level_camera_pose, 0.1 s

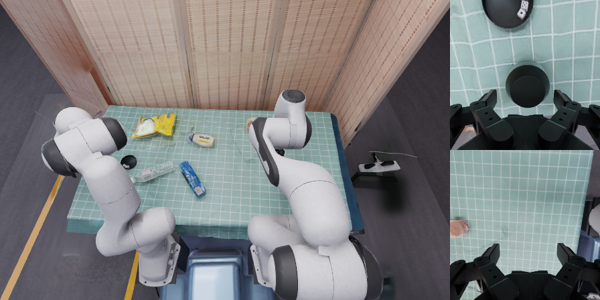R 203 883 530, 0 100 3, 0 3 -100, 85. L -668 1128 631, -1 100 1, -19 1 -98, 85. Camera 1195, 0 86 51, 100 0 0
R551721382500600503500503400085 L333782408499600501481501402085

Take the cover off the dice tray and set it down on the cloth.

L335766406501600500481500402085
